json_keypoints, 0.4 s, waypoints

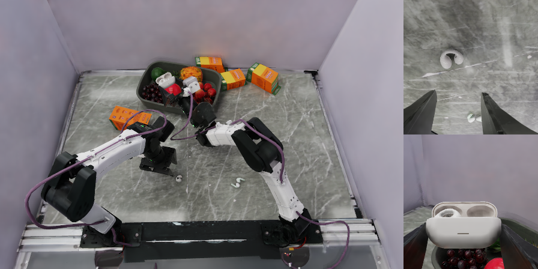R 488 115 227, 72 56 41, 61 -79 1, 68. L 219 110 76, 6 -10 -99, 96 -26 9, 42. Camera -191 15 961, 53 -2 -85, -2 -100 1
{"right": {"points": [401.8, 47.1, 177.7, 460.7, 149.5, 226.9, 514.9, 79.7, 227.8]}, "left": {"points": [212.2, 121.9, 195.3, 249.4, 101.5, 78.8, 189.5, 117.6, 73.5]}}

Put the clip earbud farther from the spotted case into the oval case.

{"right": {"points": [401.4, 47.5, 175.2, 473.5, 133.4, 224.1, 502.4, 95.8, 224.6]}, "left": {"points": [217.8, 119.1, 172.5, 243.9, 95.1, 53.7, 182.9, 108.0, 54.0]}}
